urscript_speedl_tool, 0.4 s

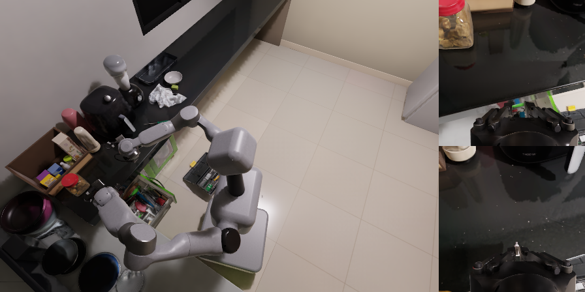R -546 1204 663, -30 90 31, 70 -1 71, 6. L -586 1183 446, -30 83 47, 71 -14 69, 20. Camera 1253, 0 85 53, 100 0 0

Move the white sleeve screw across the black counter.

speedl(in_tool([-0.024, -0.023, 0.042, -0.02, -0.01, 0.01]), a=5) # right
rq_move(255) # right
speedl(in_tool([0.000, 0.000, 0.000, 0.00, 0.00, 0.00]), a=5) # left
rq_move(200) # left
